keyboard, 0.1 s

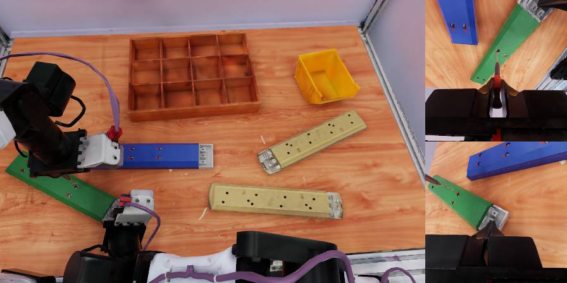R -195 670 164, -29 39 87, 90 41 11, 0. L -297 574 231, 1 100 2, 10 2 -99, 13. Camera 697, 2 89 46, 100 -2 0

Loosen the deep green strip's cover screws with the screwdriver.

L> x13
